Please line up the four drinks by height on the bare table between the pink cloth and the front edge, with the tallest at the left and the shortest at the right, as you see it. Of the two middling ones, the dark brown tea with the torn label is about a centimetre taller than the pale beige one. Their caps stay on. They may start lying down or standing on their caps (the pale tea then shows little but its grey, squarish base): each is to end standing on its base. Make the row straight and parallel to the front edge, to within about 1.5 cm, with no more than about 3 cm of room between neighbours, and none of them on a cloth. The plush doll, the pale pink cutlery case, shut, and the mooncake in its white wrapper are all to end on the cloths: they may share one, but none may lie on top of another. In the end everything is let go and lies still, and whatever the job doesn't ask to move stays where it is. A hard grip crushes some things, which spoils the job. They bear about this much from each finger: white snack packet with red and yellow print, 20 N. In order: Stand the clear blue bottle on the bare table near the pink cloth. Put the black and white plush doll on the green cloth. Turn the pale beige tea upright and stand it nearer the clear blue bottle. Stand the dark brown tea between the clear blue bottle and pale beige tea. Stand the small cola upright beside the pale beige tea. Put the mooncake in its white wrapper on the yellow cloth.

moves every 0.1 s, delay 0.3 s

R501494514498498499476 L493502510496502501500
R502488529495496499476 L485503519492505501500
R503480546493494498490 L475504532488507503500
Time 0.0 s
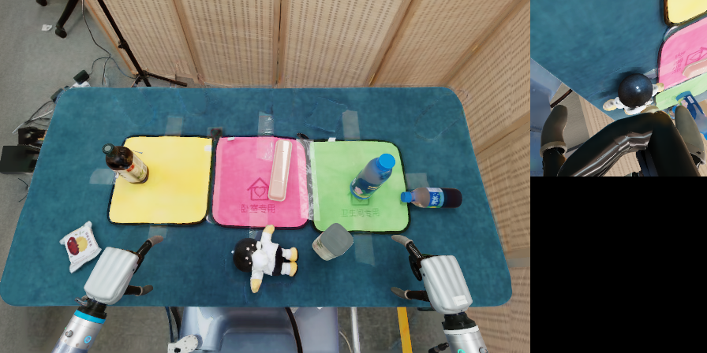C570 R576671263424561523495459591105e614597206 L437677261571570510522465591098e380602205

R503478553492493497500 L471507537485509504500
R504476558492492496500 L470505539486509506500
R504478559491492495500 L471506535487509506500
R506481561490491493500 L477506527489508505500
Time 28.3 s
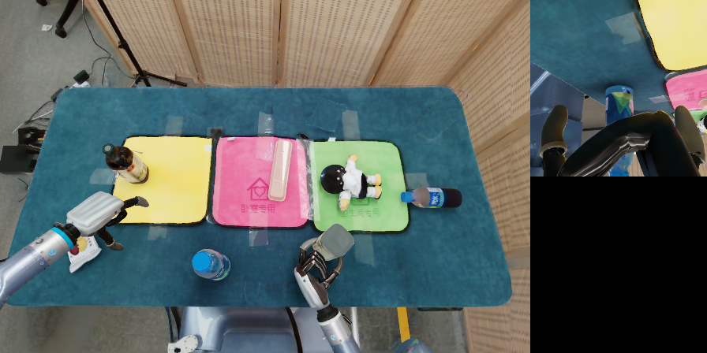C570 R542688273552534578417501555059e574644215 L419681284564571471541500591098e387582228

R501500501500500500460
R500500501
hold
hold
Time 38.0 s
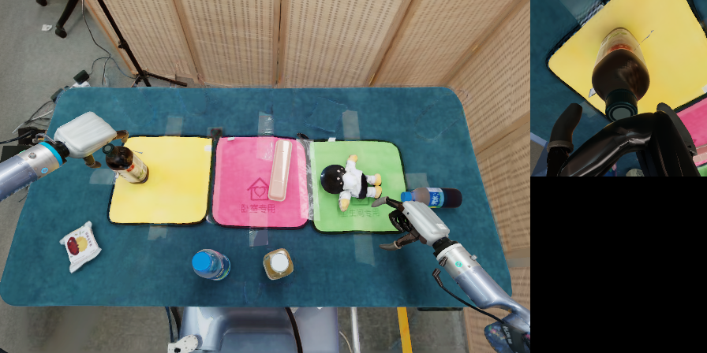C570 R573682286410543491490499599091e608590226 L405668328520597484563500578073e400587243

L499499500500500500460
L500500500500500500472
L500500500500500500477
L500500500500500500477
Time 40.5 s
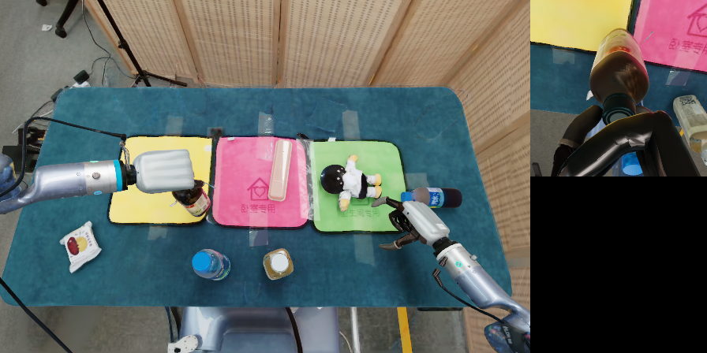C570 R573682286410543491490499599092e608590226 L461653298501597474600501507029e412567247

L547504453500528499490
L542506449500529499490
L527509450499525499490
L515511451499522499490
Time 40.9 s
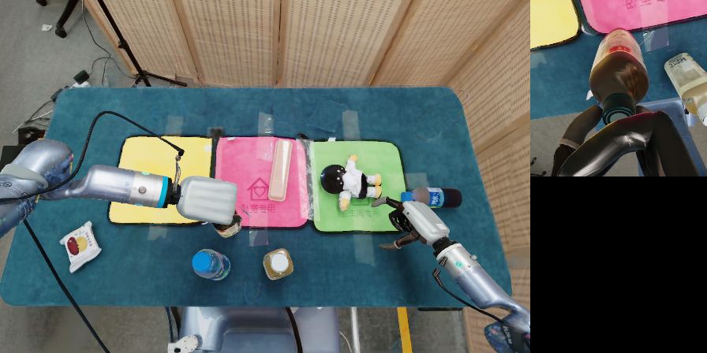C570 R573682286410543491490499599092e608590226 L481655282492597476595501470029e422568251

L506516466500515499490
L504520477499509499490
L502519490499504499490
L501516497
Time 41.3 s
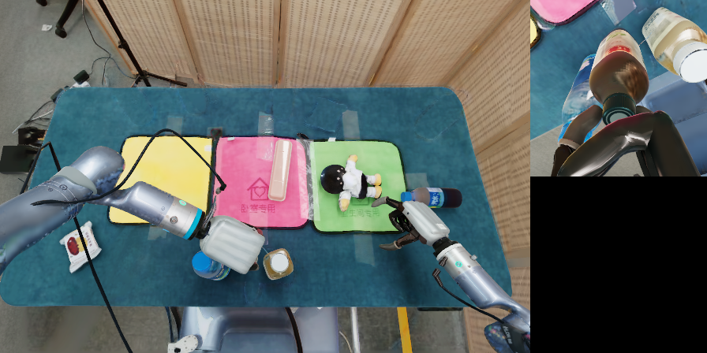C570 R573682286410543491490499599092e608590226 L488659265485597479583501444029e428570254

L502511500
L502509499
L502504499
hold
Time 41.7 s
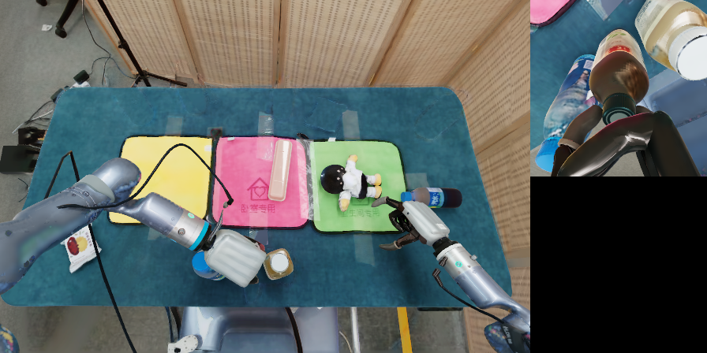C570 R573682286410543491490499599092e608590226 L488668262484597480579500439029e430576256

hold
hold
L501499500500499500535
L501499500500499500535
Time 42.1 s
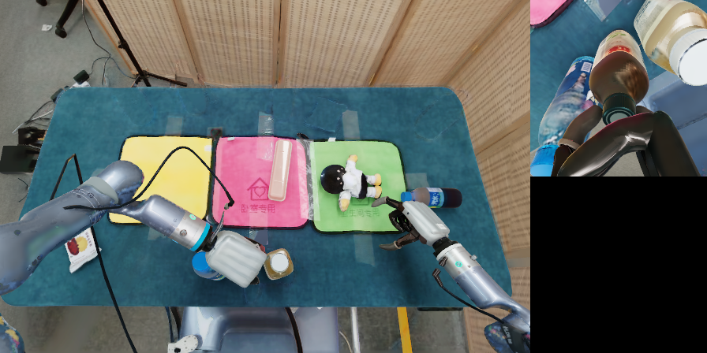C570 R573682286410543491490499599092e608590226 L489669261485597479579500439029e430577256

L500499500500500500523
L500500501500500500506
L500501500
hold
hold
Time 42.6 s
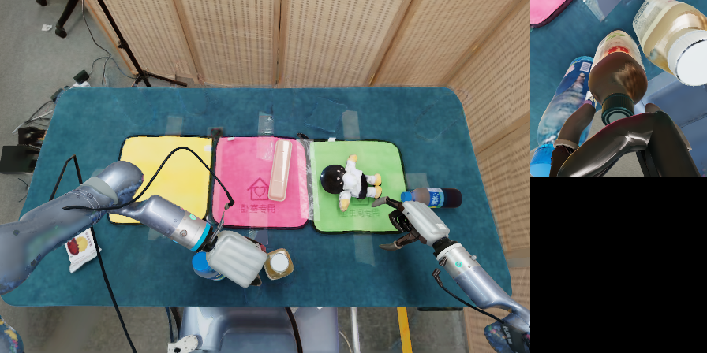C570 R573682286410543491490499599092e607590226 L489668262485597479580499440049e430577256

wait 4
R514503506499501494500 L500486502
R527506513498502487500 L501472504
R543508521498503480500 L495463509501495500500
R550510524497502477500 L488463511500490500500
R555510527496502475500 L473472516499482501500
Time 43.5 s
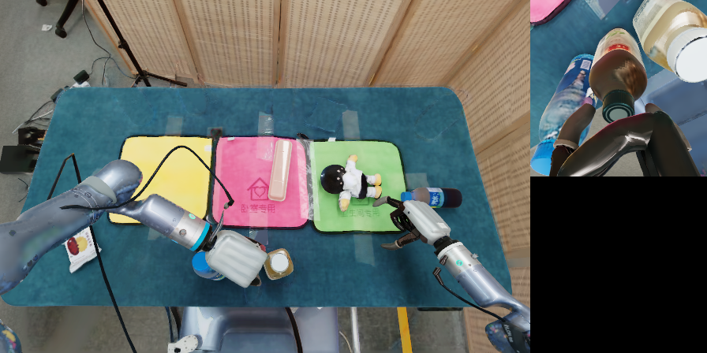C570 R578684289414551492491501600092e607589227 L489664262485596478580499440049e428573255

R555510528496502474500 L462482519498476501500
R555510528496502474500 L450497519496472502500
R554511526495501475500 L447505519496470502500
R551512525495500476500 L444514518496470502500
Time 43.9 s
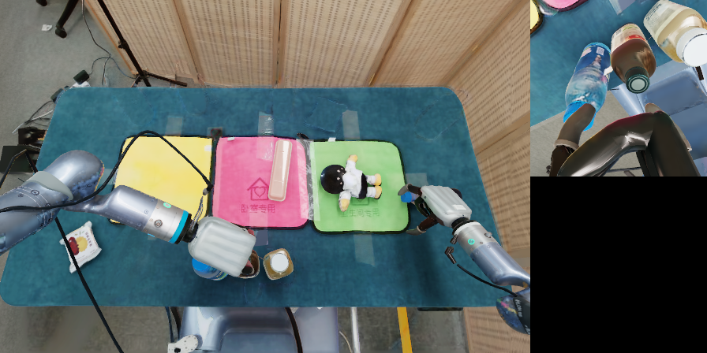C570 R600688299437577491495508600092e603585232 L480652267490596474592499460049e420563249

R549512524495500477500 L444518517496470501500
R538510519496500482500 L445524515496470501500
R529508515497500485500 L446526515497470500500
R515505508498500492500 L447529514497471499500
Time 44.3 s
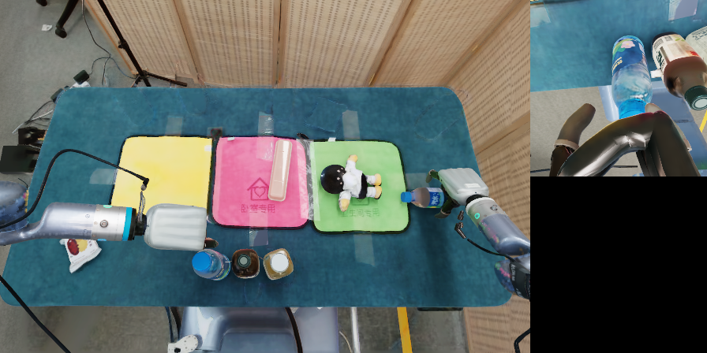C570 R619692309464592487499514599092e599587237 L461656273499594467600499495049e409561242

R503503502 L447532513496471499500
L449534513497471499500
L451534513498471499500
L460529510498476498500
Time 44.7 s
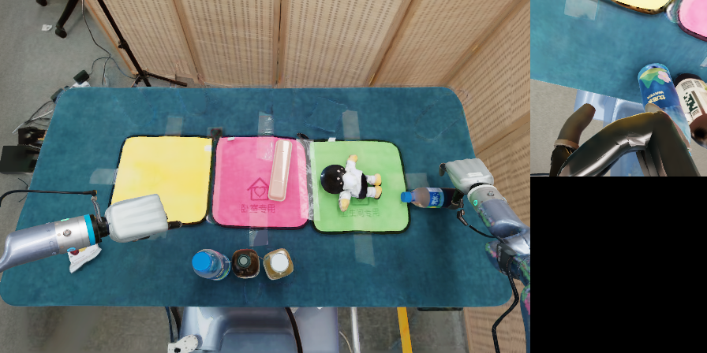C570 R629694314479596484502517598092e596593241 L437669279516592465591500541049e397569236

L468524509498480498500
L484512506499490499500
L495504502500497500500
hold
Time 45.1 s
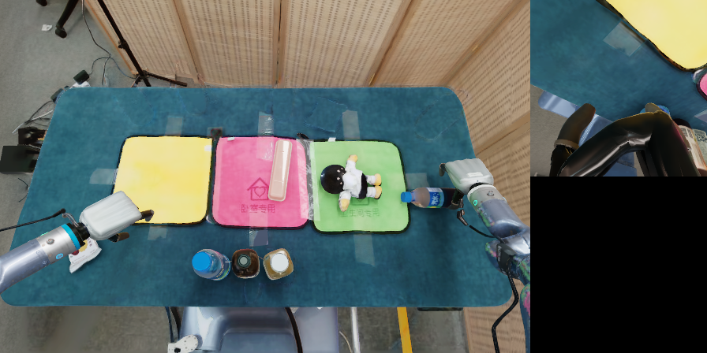C570 R629694314480596483502517598092e596593241 L420681284530591470572500570049e391578233

hold
hold
hold
R499504500
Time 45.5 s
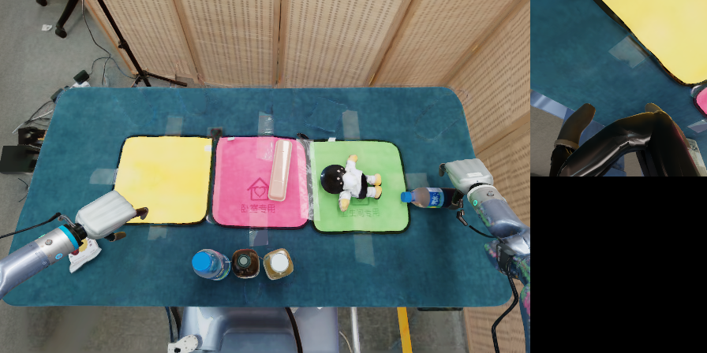C570 R629694314480596483502517598092e596594241 L419682284530591471570500572049e390580232

R499508499
R499510499
R499510499
R499510500
R499510499
R499509499
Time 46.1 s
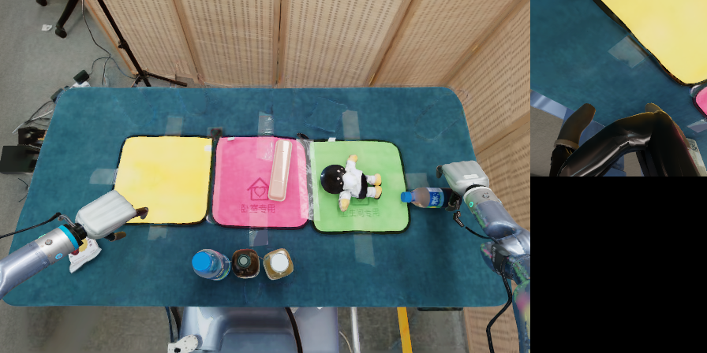C570 R628698313480596483502518598092e595597241 L419682284530591471570500572050e390580232

R498509499
R498509500
R498510500
R499510500
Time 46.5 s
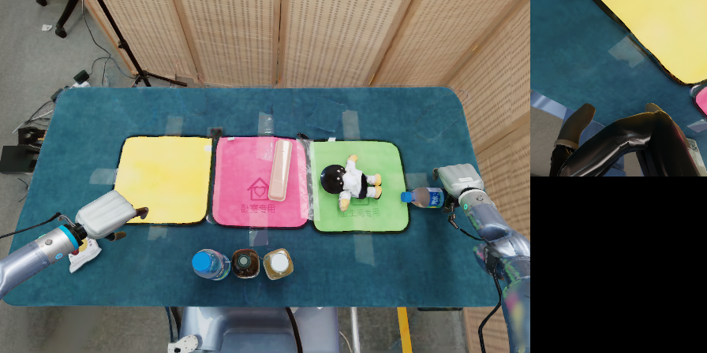C570 R628702313480596483502518598092e594601240 L419682284530591471570500572050e390580232

R499510499
R500506499
R500502499500499500460
R501500500500499500460
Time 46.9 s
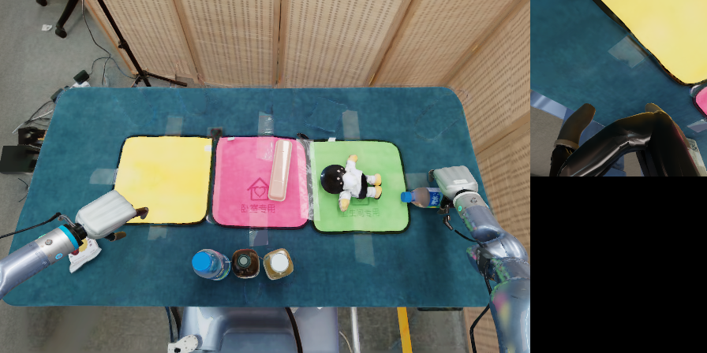C570 R627705313480596483502518598092e593604240 L419682284530591471570500572050e390580232

R501500500500500500460
R501500500500500500460
R500500499500500500460
R500500500500500500460
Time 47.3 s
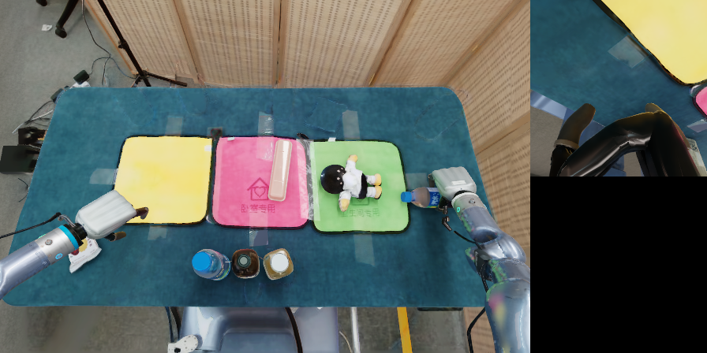C570 R627706313480596483501518598058e593606240 L419682284530591471570500572050e390580232

hold
hold
hold
hold
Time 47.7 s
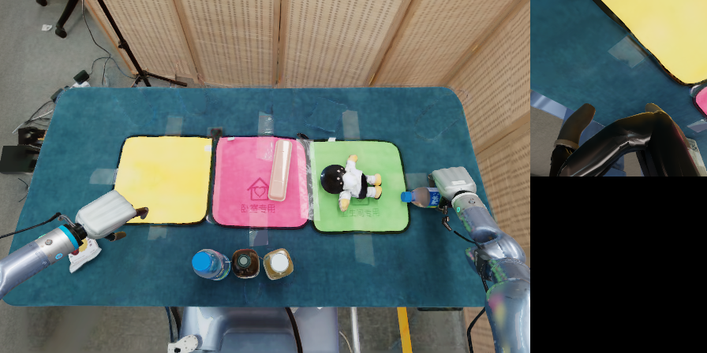C570 R627706313480596483501518598058e593605240 L419682284530591471570500572050e390580232

R498489499500500501490
R496478498501500502490
R485467496503502508490
R474463494504503513490
R461466486504503519490
